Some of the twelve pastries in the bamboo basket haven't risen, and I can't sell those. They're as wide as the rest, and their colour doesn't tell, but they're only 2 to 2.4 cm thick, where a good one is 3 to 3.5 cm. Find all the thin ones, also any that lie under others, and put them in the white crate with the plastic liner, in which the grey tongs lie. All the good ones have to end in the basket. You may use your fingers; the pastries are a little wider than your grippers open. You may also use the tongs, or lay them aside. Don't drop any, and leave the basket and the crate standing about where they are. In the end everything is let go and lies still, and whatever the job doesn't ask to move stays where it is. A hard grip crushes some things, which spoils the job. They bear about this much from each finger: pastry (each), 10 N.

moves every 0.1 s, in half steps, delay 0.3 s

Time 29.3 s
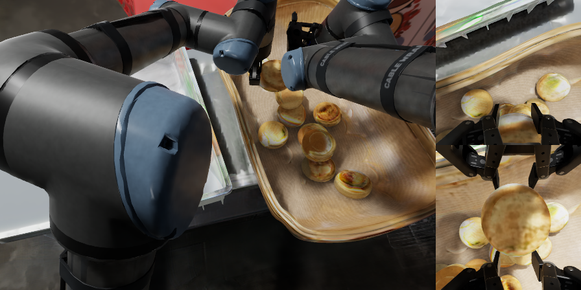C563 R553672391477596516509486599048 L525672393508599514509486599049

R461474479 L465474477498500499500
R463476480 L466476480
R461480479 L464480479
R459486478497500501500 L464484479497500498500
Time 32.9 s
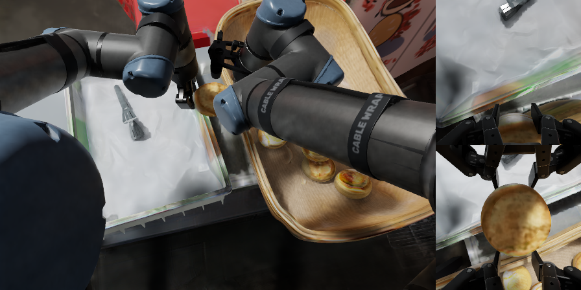C563 R510666367478597507509495599048 L482667369509600504509495600049

R463520480 L466520480
R461524479 L466522480
R461526479497500501500 L464524479
R461526479 L464524479498500499500
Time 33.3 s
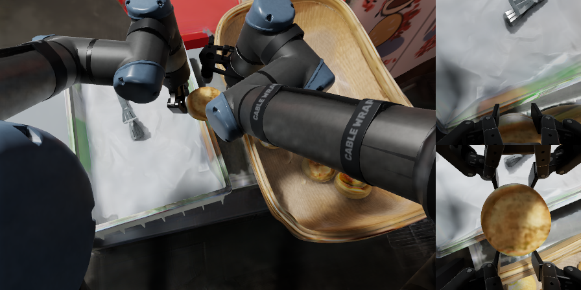C563 R506667365478597506509496600048 L478668367509600503509496600049

R466524482 L469522482
R468526483 L471524483
R468530483 L472528484
R468532483 L472530484498500499500
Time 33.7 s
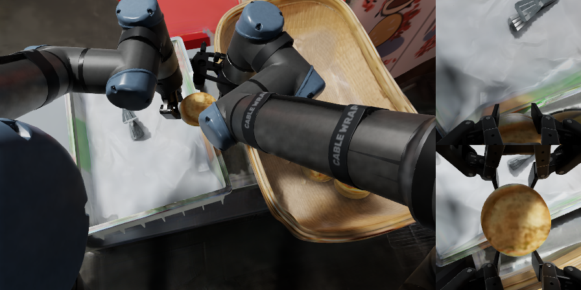C563 R501670362477597505509497600048 L473671364509600502509497600049

R468536483498500499500 L471532483
R468536483 L472534481
R468536483 L472536481
R468536483 L473538482497500501500
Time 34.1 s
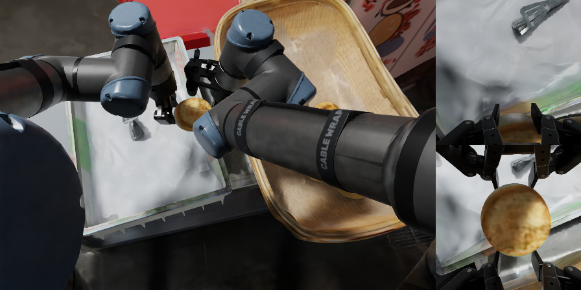C563 R497673360477597505509497600048 L469674362509600502509497600049

R471534485 L475534483
R473532486 L477534484
R475530487499500502500 L479530485
R477526488 L479528488
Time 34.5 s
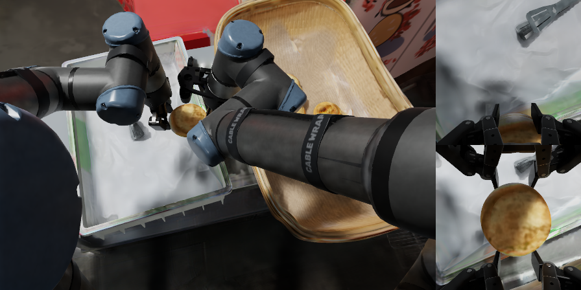C563 R494677358478597504509498600048 L466677360509600502508498600049

R478524489 L481526489
R478522489 L483524490
R480520491 L484522488
R482518492 L486520489
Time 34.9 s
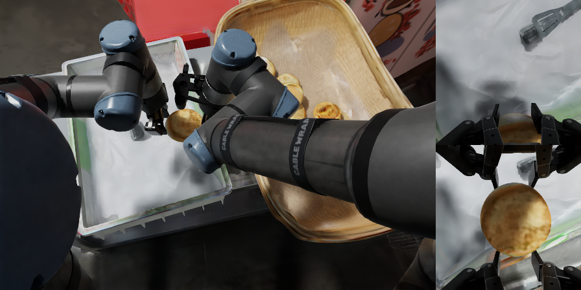C563 R491681356478597504509498600048 L463681358509600501508499600049

R483518493 L487518490
R485516494 L489518491
R487514495 L491516492
R489512496 L492514493
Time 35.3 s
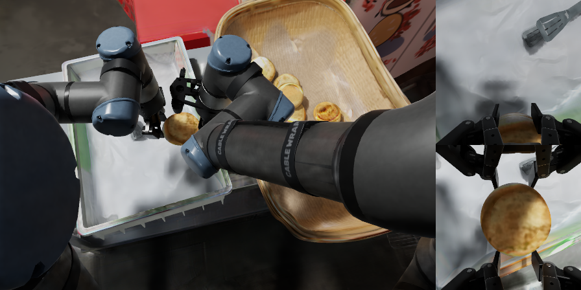C563 R489683355478597504509498600048 L461684357509600501508499600049

R489512496 L492514493498502499500
R490510497498500499500 L494512494
R490510497 L494512494
R492508498 L496510495
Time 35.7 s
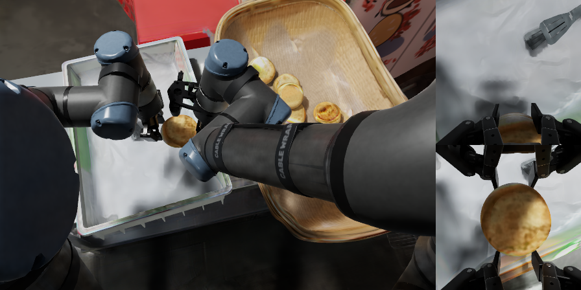C563 R487685354478597503509499600048 L460686356509600501508499600049

R492506498 L496510495
R492506498 L496508495
R492506498 L496508495
R492506498 L496508495
